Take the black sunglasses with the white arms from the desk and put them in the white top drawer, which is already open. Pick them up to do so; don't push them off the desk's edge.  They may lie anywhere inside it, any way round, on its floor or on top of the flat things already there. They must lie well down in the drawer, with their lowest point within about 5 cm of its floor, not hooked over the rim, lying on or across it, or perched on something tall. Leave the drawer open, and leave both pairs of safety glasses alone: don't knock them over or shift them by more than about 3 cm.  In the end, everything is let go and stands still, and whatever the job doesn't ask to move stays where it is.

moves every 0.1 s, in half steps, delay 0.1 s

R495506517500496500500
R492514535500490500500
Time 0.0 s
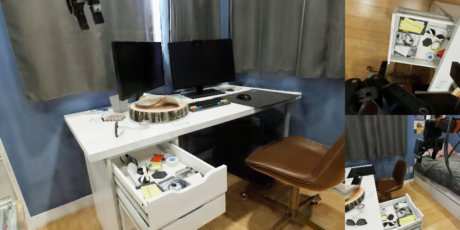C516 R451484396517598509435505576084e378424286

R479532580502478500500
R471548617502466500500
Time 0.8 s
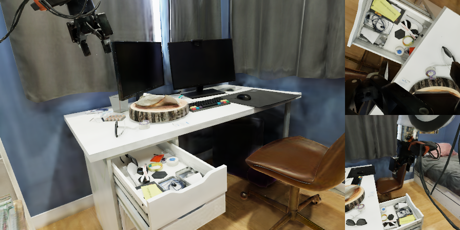C516 R440504431513598518412503547084e396415308

R464614672501446504500
R465620668501446504500
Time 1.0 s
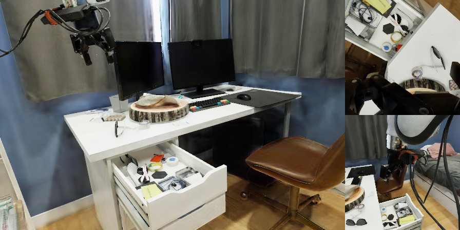C516 R438512443510597520406502535084e404414318

R466628665501444504500
R466634663503444505500
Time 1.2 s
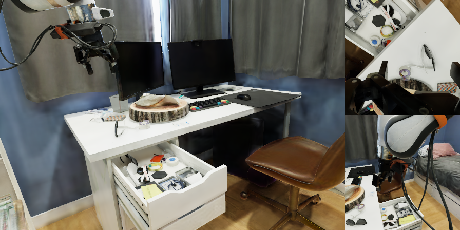C516 R435521453507597521403502522084e413415329

R467640659503446505500
R468644655503446505500
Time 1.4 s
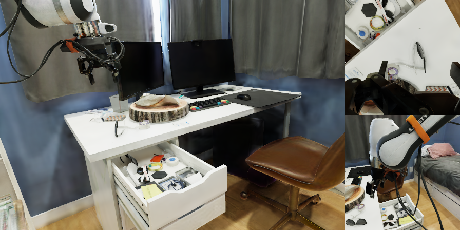C516 R432531463504597523400502509084e421419340

R471650649503446505500
R475654646503446505500
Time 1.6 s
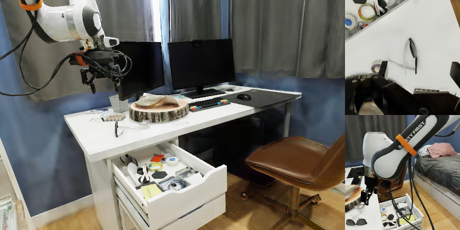C516 R429541472499597523400500496084e428426351

R482646631504452503500
R486636619506456501500
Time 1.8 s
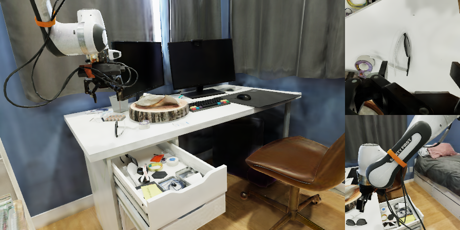C516 R427552480495597523401499483084e434434361

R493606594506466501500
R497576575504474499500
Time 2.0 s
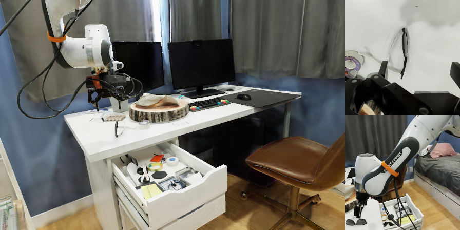C516 R425562487492597523403498474084e437442368

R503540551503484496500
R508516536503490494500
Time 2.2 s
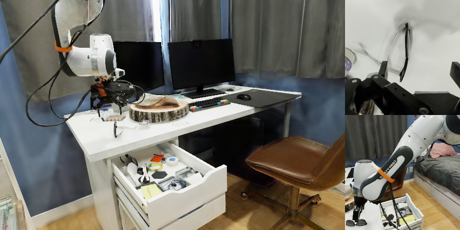C516 R424567490489597524405497470084e439447372

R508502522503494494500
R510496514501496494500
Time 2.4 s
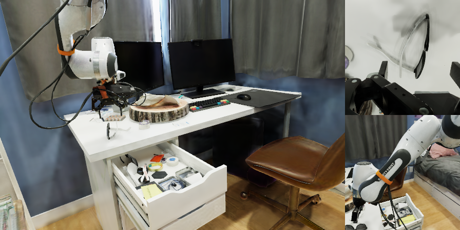C516 R424568492489596524405497469084e439449373

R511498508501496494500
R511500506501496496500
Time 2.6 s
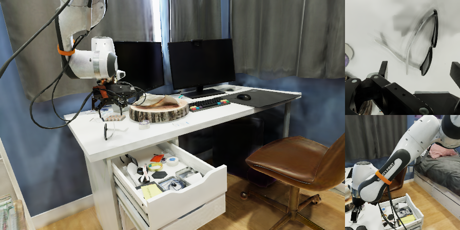C516 R424567493490596525405498469084e439449373

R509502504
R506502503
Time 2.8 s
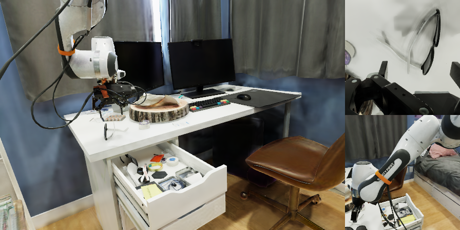C516 R425567493490596525405499468084e439449373

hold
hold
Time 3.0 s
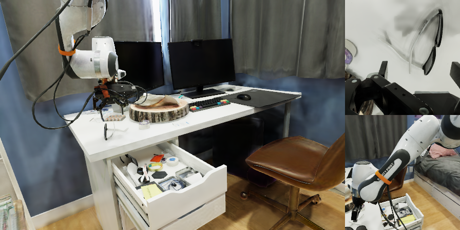C516 R425567493491596525406499467084e439449374

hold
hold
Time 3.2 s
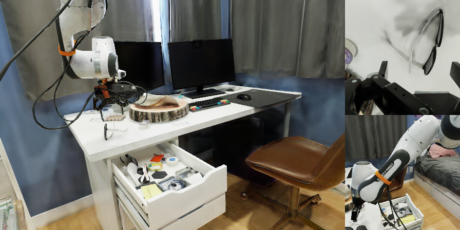C516 R425567493491596525406499467084e439450374

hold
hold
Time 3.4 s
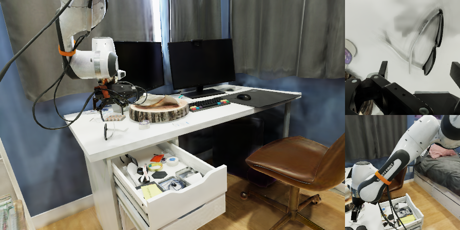C516 R425567493491596525406499467084e439450374

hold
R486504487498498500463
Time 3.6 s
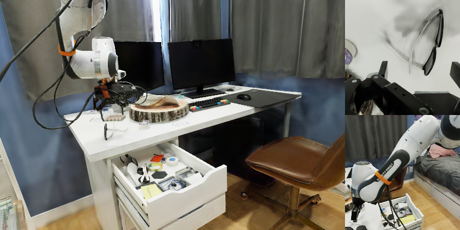C516 R425567493491596525406499467084e439450374

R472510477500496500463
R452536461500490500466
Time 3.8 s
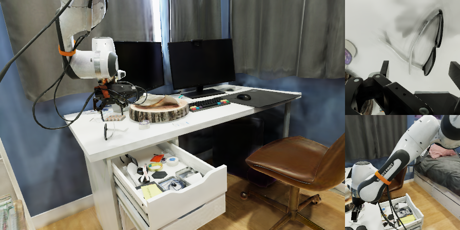C516 R424568493491597524406499466071e439450374

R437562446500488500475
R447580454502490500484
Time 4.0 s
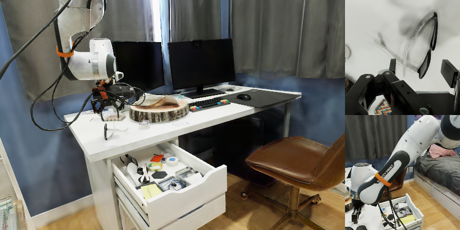C516 R420571490490597523407499463054e438450375

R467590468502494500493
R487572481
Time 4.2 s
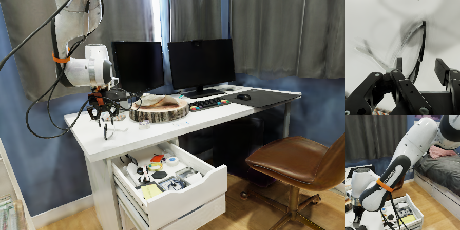C516 R417578487490597522408499460046e437452376

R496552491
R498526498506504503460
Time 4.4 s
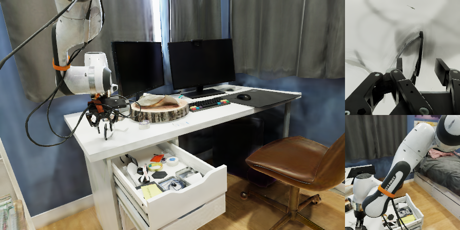C516 R417584486490597521409499459046e437454377

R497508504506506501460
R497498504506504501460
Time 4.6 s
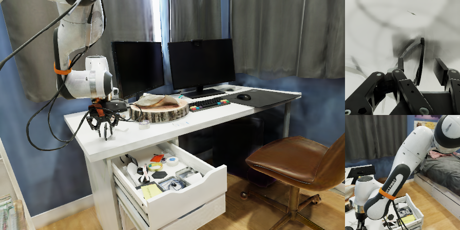C516 R417585486490597522409500459034e438455378

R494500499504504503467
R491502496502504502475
